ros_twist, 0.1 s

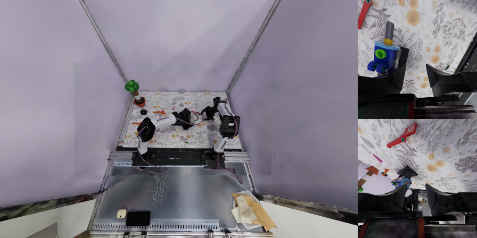R 351 -227 104, 15 44 -88, -71 -58 -41, 60. L 267 -78 80, 16 -52 -84, -96 -29 0, 60. Camera -175 -4 972, 50 0 -87, 1 -100 0

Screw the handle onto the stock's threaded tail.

right_twist: {linear: {x: 0.020, y: -0.060, z: -0.001}, angular: {x: -0.28, y: -0.51, z: 0.39}}
right_gripper: {position: 0.060}
left_twist: {linear: {x: 0.000, y: 0.000, z: 0.000}, angular: {x: 0.00, y: 0.00, z: 0.00}}
left_gripper: {position: 0.060}
